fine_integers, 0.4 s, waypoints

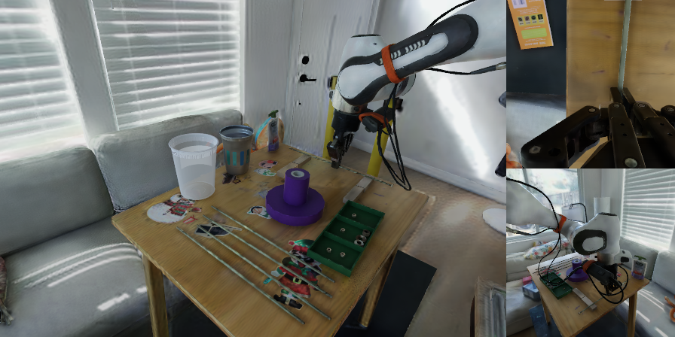R 526 -257 25, 4 -2 -100, 19 98 -1, 6. Camera 380 534 424, 41 -77 -48, -88 -48 2
52626,-25658,2466,2919,30815,-208,596

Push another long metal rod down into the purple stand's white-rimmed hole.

52669,-25513,3521,3052,30744,-129,2018
